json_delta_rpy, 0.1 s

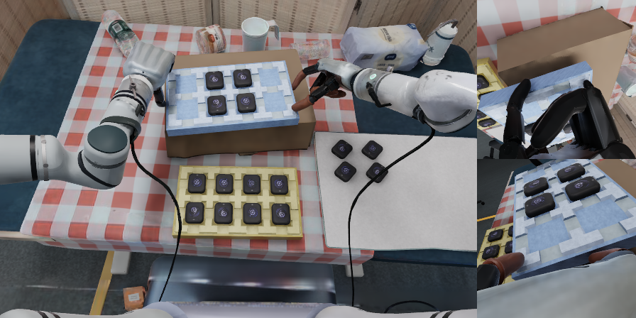R 494 -127 166, -6 85 -52, 96 -10 -27, 69, tips -6 81 137, -11 137 158, -17 76 90, -33 82 79, -47 83 64. L 521 169 164, 22 -39 -90, 96 -8 27, 75, tips 30 82 134, 44 145 144, 33 86 79, 49 84 69, 60 88 52. Camera 13 15 723, 50 -2 -87, 0 -100 2

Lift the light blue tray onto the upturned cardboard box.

{"right": {"position": {"x": 9.3, "y": 1.2, "z": -3.1}, "rotation": {"roll": 0.3, "pitch": 0.0, "yaw": 0.3}, "grip": 0.73}, "left": {"position": {"x": 9.4, "y": 1.3, "z": -2.7}, "rotation": {"roll": 0.0, "pitch": 0.0, "yaw": 0.5}, "grip": 0.75}}
